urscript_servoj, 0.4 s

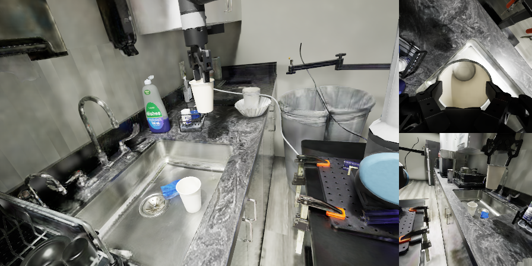R joints -206 -85 91 -96 -90 110, 534 -108 430, 0 0 -100, -70 71 1, 67. Camera 284 524 574, 37 -81 -46, -93 -35 -15
servoj([-3.5892, -1.4796, 1.5856, -1.6732, -1.5685, 1.9153])
rq_move(54)

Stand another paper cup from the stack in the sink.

servoj([-3.5805, -1.4488, 1.6164, -1.7343, -1.5673, 1.9239])
